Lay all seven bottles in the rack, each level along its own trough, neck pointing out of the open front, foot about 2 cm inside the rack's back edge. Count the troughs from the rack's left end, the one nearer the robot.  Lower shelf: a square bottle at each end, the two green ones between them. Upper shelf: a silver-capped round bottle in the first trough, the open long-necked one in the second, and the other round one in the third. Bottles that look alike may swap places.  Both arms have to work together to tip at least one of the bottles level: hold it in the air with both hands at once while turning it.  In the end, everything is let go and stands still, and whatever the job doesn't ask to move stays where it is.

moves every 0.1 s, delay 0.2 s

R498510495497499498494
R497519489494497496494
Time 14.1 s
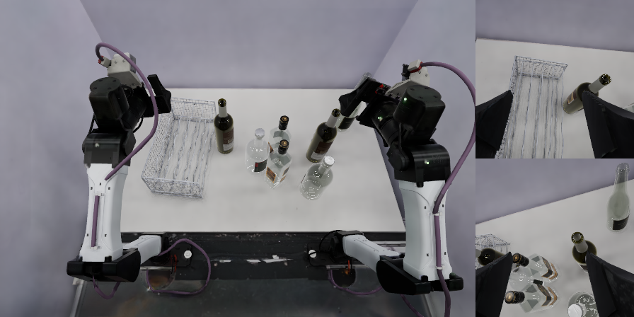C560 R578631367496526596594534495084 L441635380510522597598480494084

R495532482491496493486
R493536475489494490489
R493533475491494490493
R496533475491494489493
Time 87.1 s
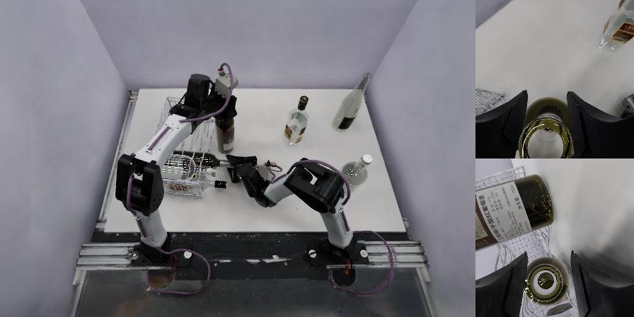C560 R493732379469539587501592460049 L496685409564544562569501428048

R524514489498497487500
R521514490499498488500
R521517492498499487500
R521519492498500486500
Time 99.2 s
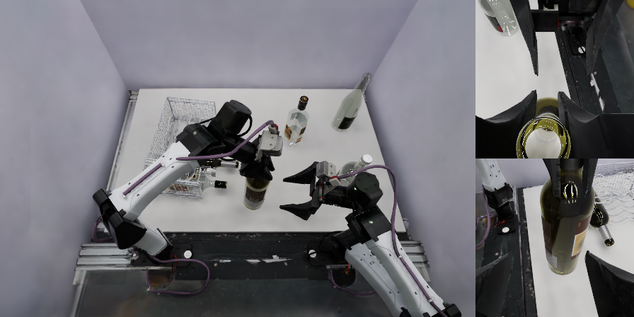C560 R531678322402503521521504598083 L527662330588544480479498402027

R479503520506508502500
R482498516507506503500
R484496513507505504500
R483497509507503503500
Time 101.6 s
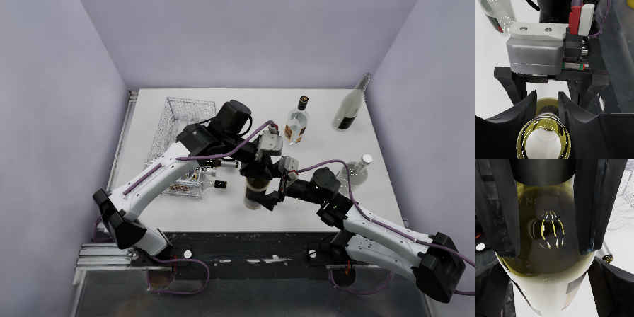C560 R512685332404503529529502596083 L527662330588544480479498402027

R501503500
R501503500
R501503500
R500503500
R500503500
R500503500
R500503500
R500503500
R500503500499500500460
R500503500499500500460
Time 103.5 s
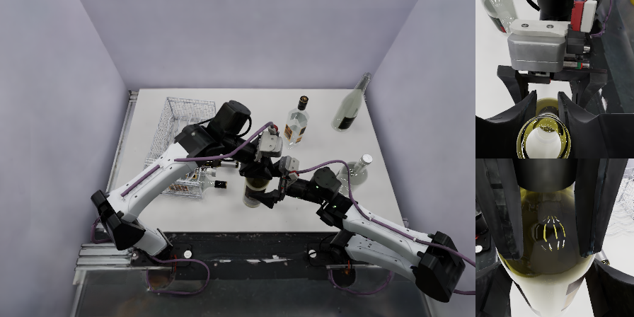C560 R511683332404500529529497596075 L526661330588545483480502402027

R496507512520498497490 L498503505525497498490
R497507512522498497490 L498503506528497497490
R497506513523498497490 L499502508530497497490
R497506513523498497490 L500501509531497497490
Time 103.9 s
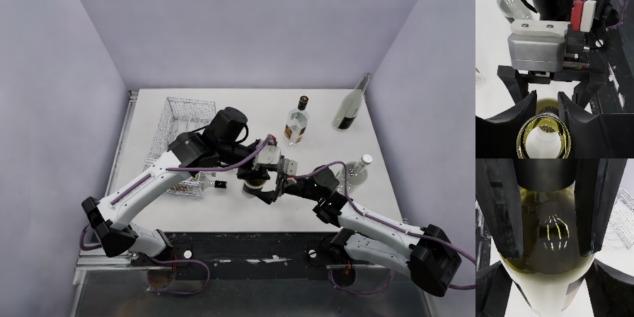C560 R510682335403495526526480594075 L525661329588546493482519404027

R497505514524498497490 L500500510532497497490
R497504513524498497490 L500499511533496497490
R497503513524498497490 L499497511534496497490
R496502513525498497490 L499496511534496497490
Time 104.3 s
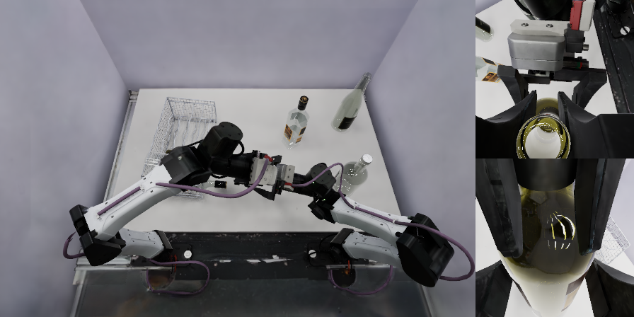C560 R508681339403490521524458587075 L523661329589546506485542411027

R496500514525498497490 L498494513535495497490
R495499515526498497490 L498493514536495497490
R495497514527498497490 L498492514537494496490
R495496514527499497490 L497492514538494496490
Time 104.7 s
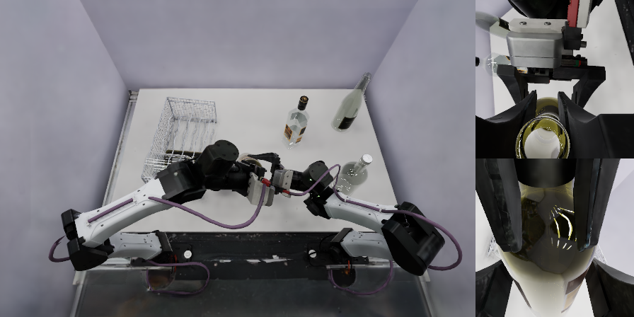C560 R506680342402485515521438575075 L521663328589543518486563424027

R494496513527499497490 L497492514538494497490
R494494514528499497490 L496491515538493497490
R494493514528499497490 L496491516538493497490
R494492513529499497490 L496491515538493497490
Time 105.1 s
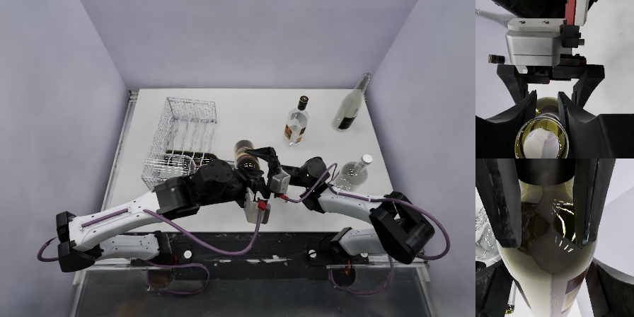C560 R504678345402483508519420557075 L519665327589536530487581443027

R494492512529499497490 L496491514538493498490
R494491510529499498490 L496491513539493498490
R494492509528499498490 L496491513537493498490
R494493507526498498490 L496492512536493498490
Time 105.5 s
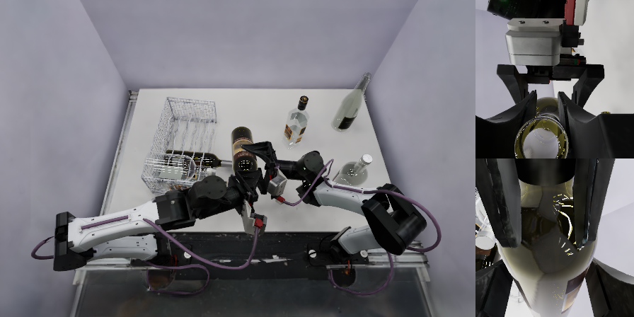C560 R502674348402482501517408534075 L517667328588525540489593466027

R494493506522498498490 L496490511532493498490
R495495504519499498490 L497489509528494498490
R496498503512499498514 L497488508521495498490
R497501502507500498510 L498487507516495498490
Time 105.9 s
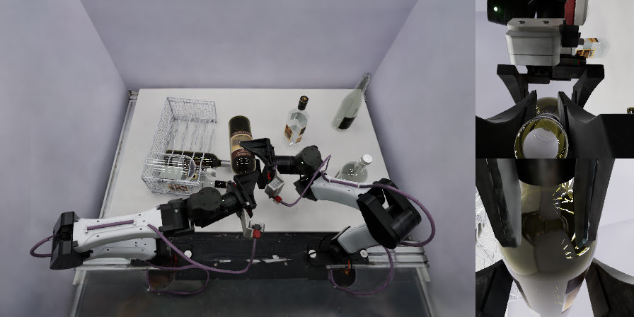C560 R501671350402483495516402511075 L516669329587515546489599489027

R497504502503500498509 L498488506513495498490
R497504502 L498491506511495499490
R497505503499499497500 L497492507511495499490
R497505503498499497500 L497492508510495499490
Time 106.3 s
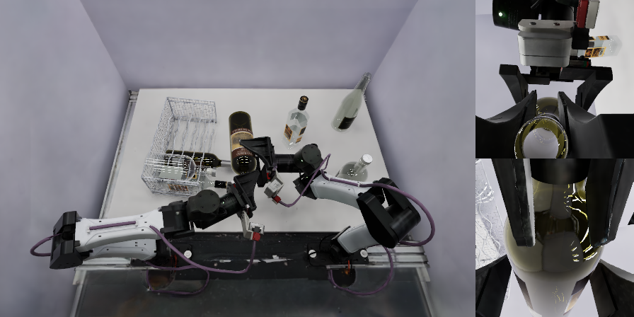C560 R501670350402483493517401501083 L517668329588510547490599496027

R497506503497500497500 L498491507508496499490
R502508502497500498500 L496491506506497499490
R507509502497500498500 L495490504505498498490
R514510502497500498500 L492489502504499497490
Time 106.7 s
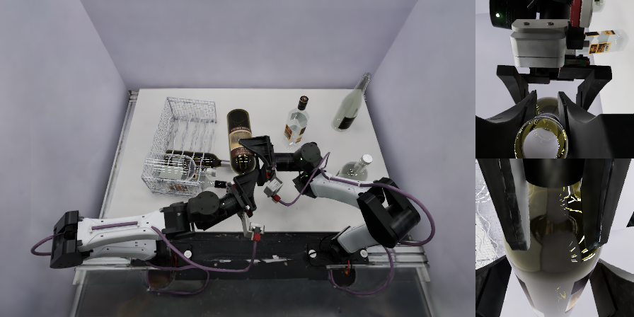C560 R500669351402484493516401500083 L516668330586509550489599502027

R520511502497500498500 L489488500503499497490
R526512501496500498500 L485487500502499497490
R529512498496499499500 L483485500502499496490
R532511496495499499500 L481485500502499497490
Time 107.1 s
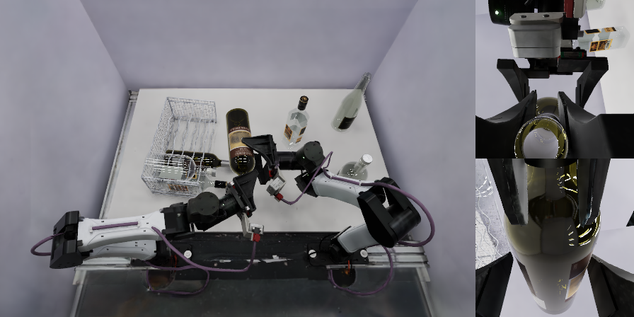C560 R503670353401485493516401499084 L515669330586508550488599504027

R532509494496498500500 L480490500
R527498496497500502500 L487501503
R522489499497502503500 L494512505497499505490
R522484506493506504500 L501520506495498508490
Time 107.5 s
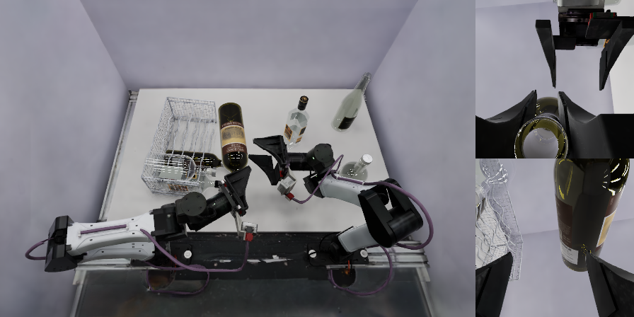C560 R512675355401487496513401505084 L510661329586499551496600508027

R525482512489511505500 L504522505494498509490
R531482520485515506492 L505522505494498509490
R533484527481518507492 L504519505493498508490
R536488532477520508491 L504516506493497506490
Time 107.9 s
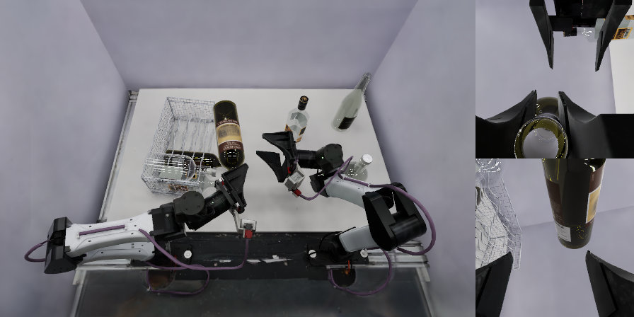C560 R519672358401485503515402509083 L509662331584500554494600508027

R537490534475520509500 L504514507492496505490
R538489535476521510494 L504512508492495505490
R539486535477521511500 L504509508491495504490
R540484535478521511495 L507511515490491506490
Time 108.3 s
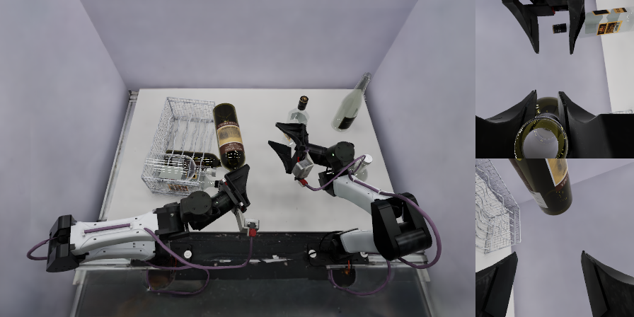C560 R529670367404483523523406523073 L510666333581506558488599505027

R541482534479521512500 L511517521488486509490
R529485524485515510500 L509516518489488508490
R529487523485515510500 L509522521488485510490
R532488524484516510500 L507525523487483511490
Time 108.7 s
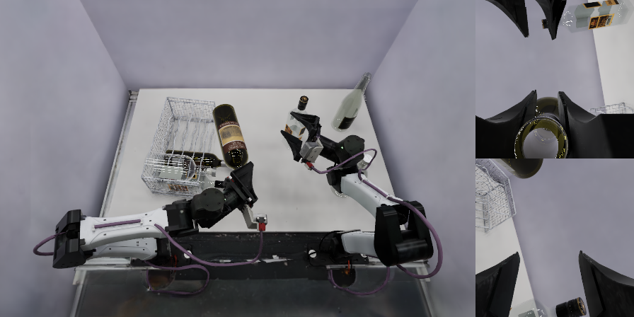C560 R540668377412483545535414536068 L514669337576513564483599500027

R540485528482519512494 L510527530487478512490
R544483530482521512494 L510532533487476514490
R544484528482521513500 L505536535487474515490
R543486527482521513500 L500537536488472516490
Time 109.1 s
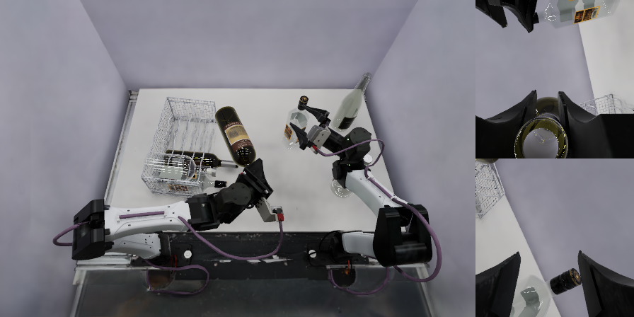C560 R549667385421486560547423544064 L521675343566525571475596490027

R544488526482521514500 L496537536489471517490
R545489526481521514500 L493537534490470518490
R545492526481521514500 L490539534491469519490
R545495526481521514500 L486540534493469521490
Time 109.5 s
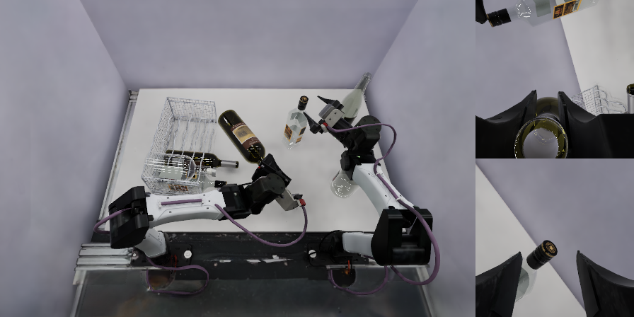C560 R561664393435491576562437546062 L530684353548538579468592476027

R532499518485516511500 L477530524495474518490
R531500516486516510500 L473529524496474520490
R532498516486516510500 L471527524497473521490
R529494515490514509500 L472519523499475520490
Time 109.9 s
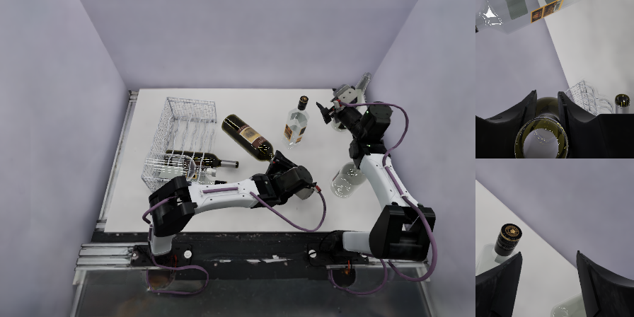C560 R573663400450500587576451543062 L537696363530547583465586463027

R534493516489516510500 L471526524499475521490
R536496516488517511500 L466530523498474524490
R529494513491514509500 L465519519500477522490
R533494514490516510500 L464520520500478523490
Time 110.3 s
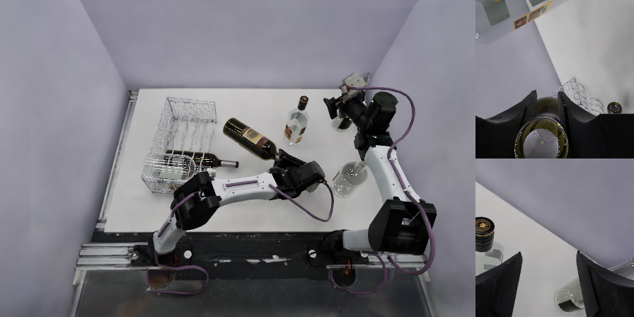C560 R581664405462509592584462539062 L542704370516552584466583456027

R535496514489517511500 L459520518500478525490
R541494518487520512500 L463519522501478524490
R545495519486522512500 L464523522501478524490
R545498517485522513500 L459526517501480524490
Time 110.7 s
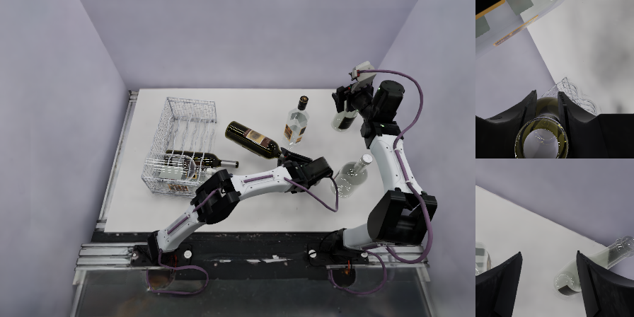C560 R590664410474519595592474530062 L546713378504554584468580450027

R541501515485521513500 L457521513501482523490
R531502509489517510500 L454510506501485523490
R526503506491515509500 L454496501502487522490
R522502505493513508500 L454486498503489521490
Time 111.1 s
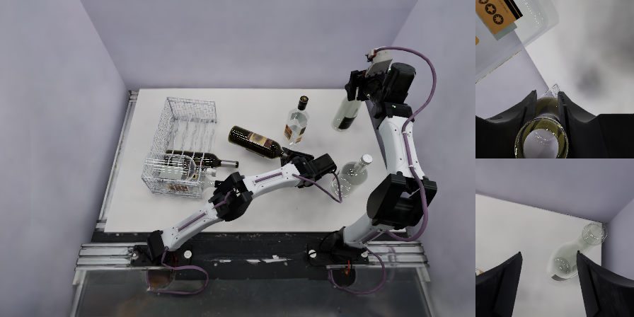C560 R603664416490532594598486515062 L549725385495556582471578445027

R522496507495513507500 L454481497503490521490
R521493508497512506500 L455482497503490520490
R515493505499510505500 L455482496503490521490
R512493504500508504500 L455482496503490520490
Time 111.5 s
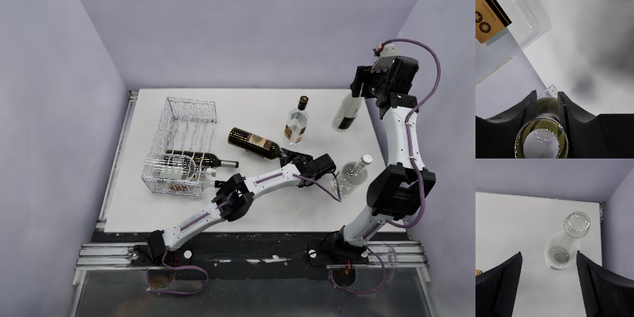C560 R609667418498542591600494505062 L548727386493557582471578444027

R512492505500507503500 L457482497503491520490
R513490507501507503500 L461483497503493519490
R514490508501508503500 L466484495501495519490
R514491506501508503500 L472486493500497518490
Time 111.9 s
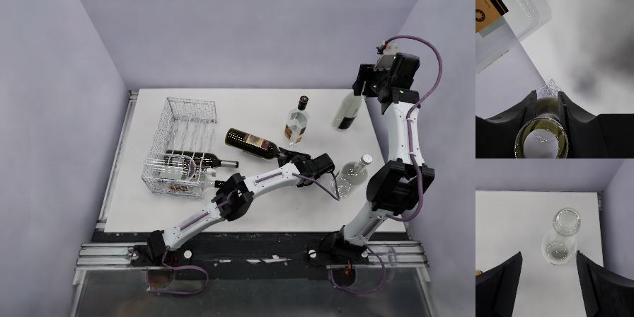C560 R611668419502547588600497499062 L545727387488555583473578444027

R511490505502507502500 L478486491498498516490
R509489504503505502500 L482488491498499513490
R507488503504504501500 L486490492497500511490
R506487504505503501500 L490494493497501509490
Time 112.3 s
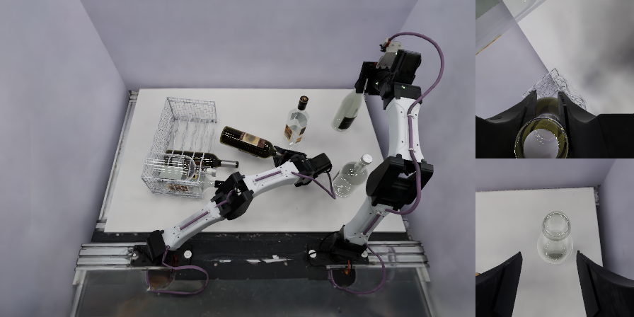C560 R614669420505550587600499495062 L540725387481551584469578445027

R505486504506503500500 L493499493496501507490
R505486505506503500500 L494504494496501507490
R504486505506502500500 L496508496496501506490
R504486505506502499500 L498508498497501504490
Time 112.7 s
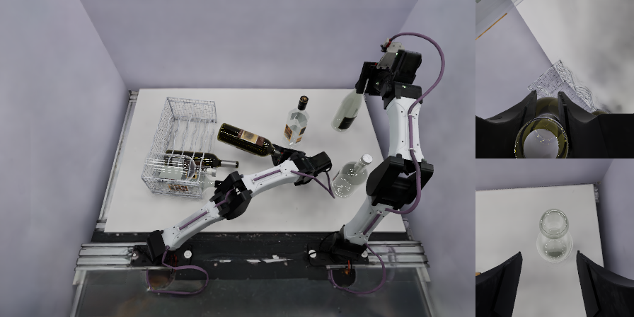C560 R614670420505551586600500494062 L538721387478550584466577445027

R503488504505501499500 L500507499
R501490503504500499500 L501507499
R500493501 L501507500
R500495500 L501507500
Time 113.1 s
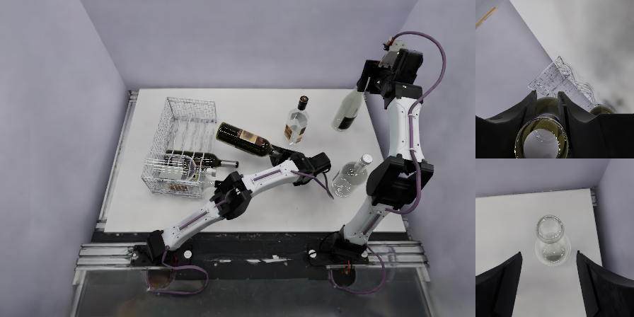C560 R615668421507548587600501492062 L536721386476551583464575444027

R499497499 L501506500
R499498498 L502506500
R498499498 L501506500
R498499498 L501505500
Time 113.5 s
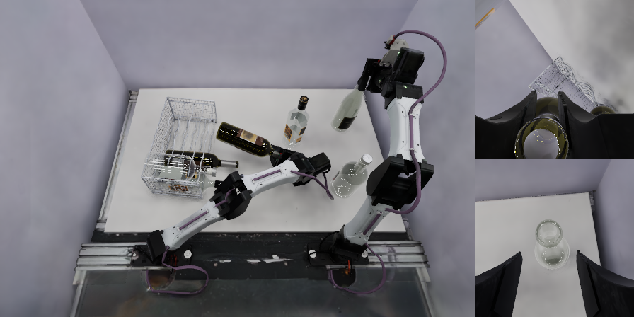C560 R615667422507546588600500491062 L536721386476551583463574444027

R498499498 L502505500
R498499498 L502503500
R498499498 L502502500
R499499498 L502502500
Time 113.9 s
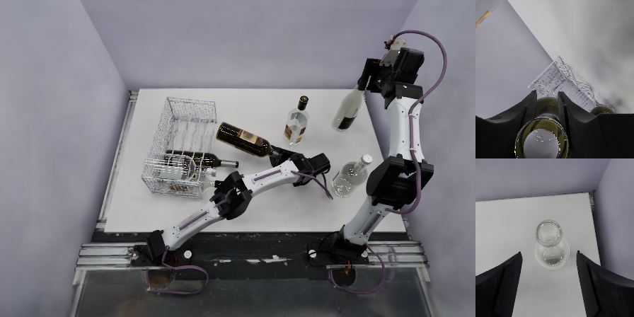C560 R615667422507546588600500491062 L536722386475551583462573444027

R499499499 L502502500
L501502500
L501502500
L501502500
L501502500
L501502500
L501502500
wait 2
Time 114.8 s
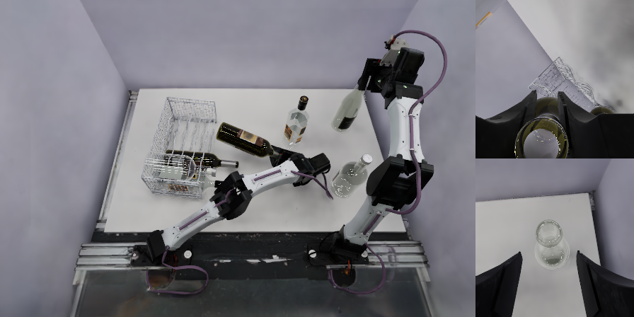C560 R615666422507546588600500491062 L536722386476551583462574444027

hold
hold
hold
hold
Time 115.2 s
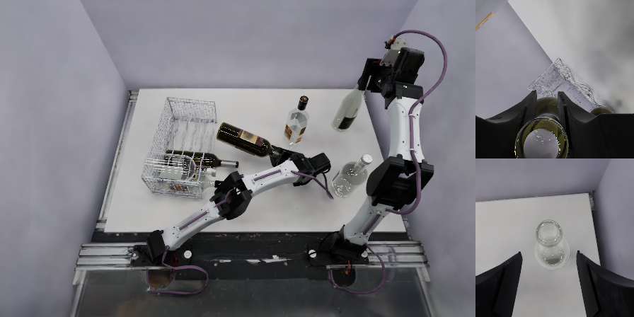C560 R615666422507546588600500491062 L537722386476551583463574444027

hold
hold
hold
hold
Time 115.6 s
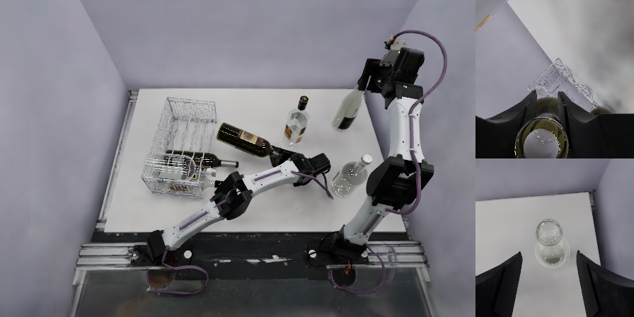C560 R615666421507546588600500491062 L537723386476551583463574444027

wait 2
L501499501501500498490
L502498502502500495490
L503501503504500492490
L503504503505500489490
L503500506507500485490
L506491509509501479490
L503492511509501479490
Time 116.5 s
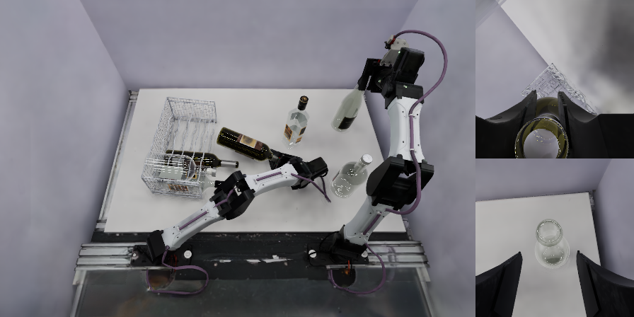C560 R615666421507546588600500491062 L536730386477551583465575444027

L500493514508502480490
L494490516506501484490
L488487518505500488490
L484483519504498492490
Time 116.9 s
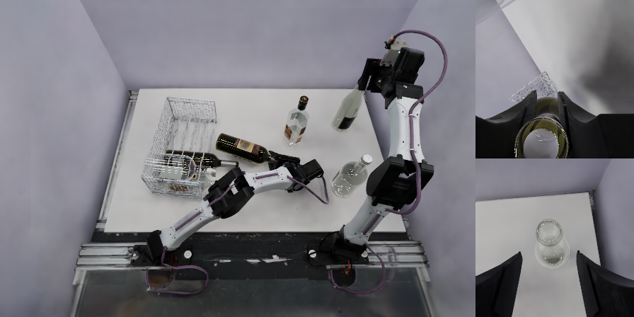C560 R615666421507546588600500491062 L536733386485549586476582449027

L483481519503497495490
L486480516502497496490
L488482509502498498490
L490483503
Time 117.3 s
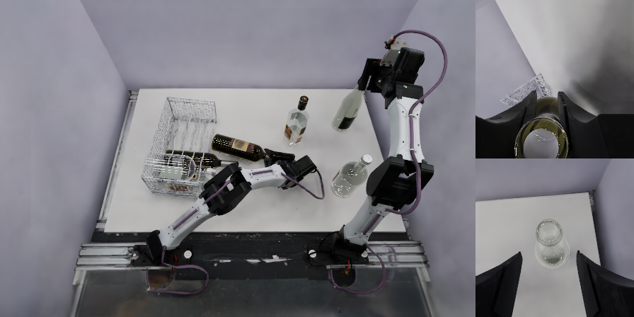C560 R615666421507546588600500491062 L532734391485548586482584449027

L491483498502500499490
L489484497502500500490
L488485496501500501490
L488486496502500502490
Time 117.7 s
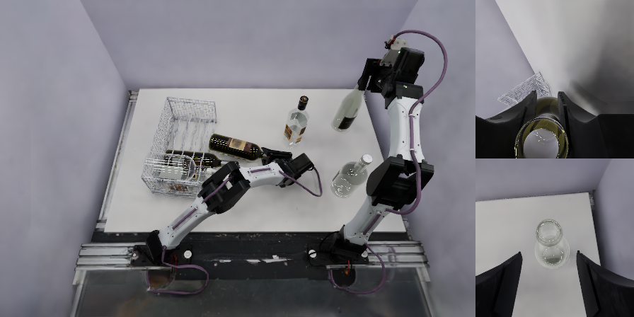C560 R615666421507546588600500491062 L529734392483548586483584449027

L490486497
L492486498
L493486499
L493486499
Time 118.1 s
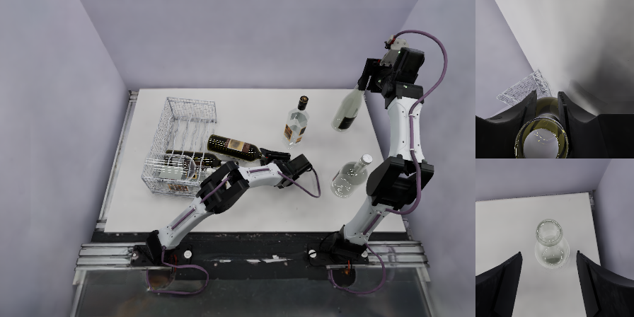C560 R615666421507546588600500491062 L528734391483548586483584449027

L493486499
L494486500
L497487501
L499488502
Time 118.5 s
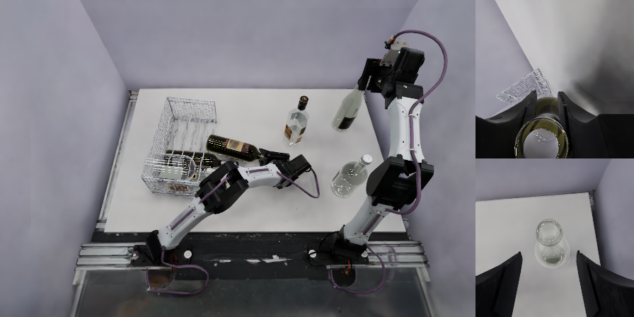C560 R615666421507546588600500491062 L527734390483549586481584449027

L500490502
L499493502
L499496501
L500498501
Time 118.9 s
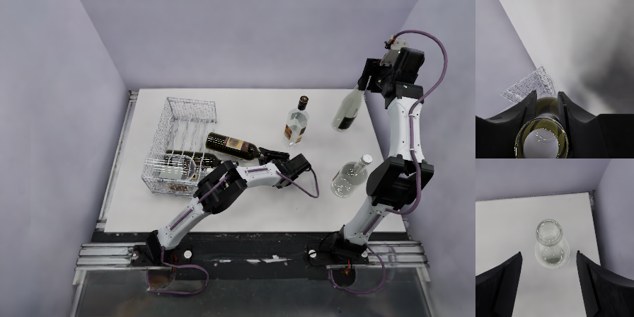C560 R615666421507546588600500491062 L526731390483548586480584450027

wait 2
R501509508 L494498508501497498490
R502517516 L488496514501494497490
R503527527 L480494521502492496490
R504537537 L474492527502490495490
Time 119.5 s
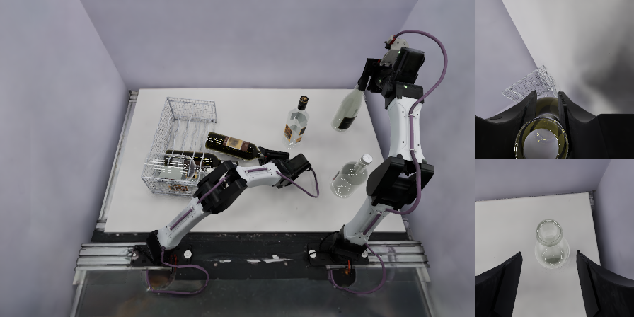C560 R615666421507546588600500491062 L526731391483547586480584450027

R505543543 L468491529502490496490
R505542543 L468490527503490495490
R502531540500501500489 L470489524503492495490
R500522538502501500490 L472489521503494495490
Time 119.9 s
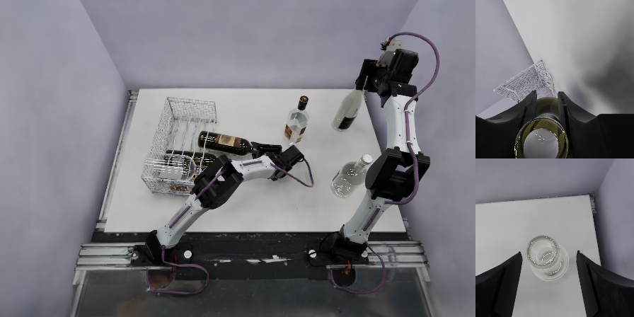C560 R618674429507547588600501491062 L517730398475547585487585449027

R498514528502501500493 L469493517502498496490
R497512519 L465496516500501498490
R497512511 L464497513499503499490
R498511509 L467496514499505499490
